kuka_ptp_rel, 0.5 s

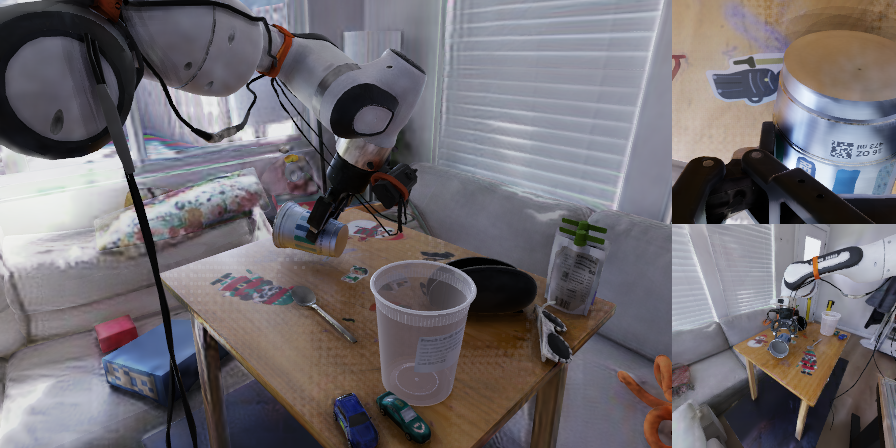R joints -2 27 4 -83 25 100 -114, 653 127 60, -15 44 -88, -94 -35 -1, 74. Camera 133 -449 392, 65 66 -38, 71 -71 -3

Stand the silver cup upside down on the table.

PTP_REL {A1 0.06, A2 -0.03, A3 -0.04, A4 -0.11, A5 0.03, A6 0.05, A7 -0.02}
